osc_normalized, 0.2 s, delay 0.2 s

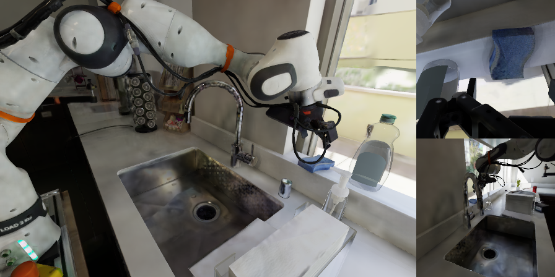R 776 -382 210, 44 -15 -88, 33 94 0, 85. Camera 153 -600 475, 57 71 -41, 78 -63 0

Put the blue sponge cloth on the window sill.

[0.003, -0.003, -0.005, 0.003, 0.003, -0.003, -0.91]
